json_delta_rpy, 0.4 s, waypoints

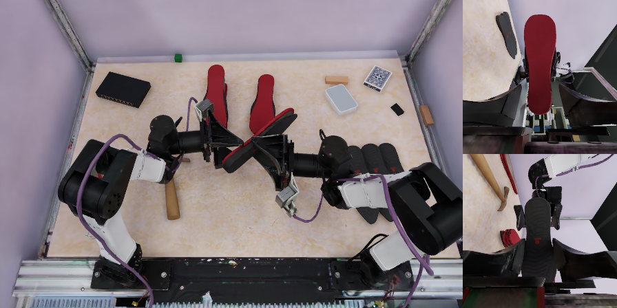R 267 -17 199, 8 100 -1, -1 1 100, 63. L 268 27 197, 8 -100 2, -2 2 100, 87. Camera -165 15 956, 49 3 -87, 1 -100 -3

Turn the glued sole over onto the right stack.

{"right": {"position": {"x": 0.3, "y": 0.2, "z": -0.8}, "rotation": {"roll": 0.1, "pitch": 0.0, "yaw": -0.2}, "grip": 0.34}, "left": {"position": {"x": -3.1, "y": -1.4, "z": 0.3}, "rotation": {"roll": -0.3, "pitch": -0.1, "yaw": 0.0}}}
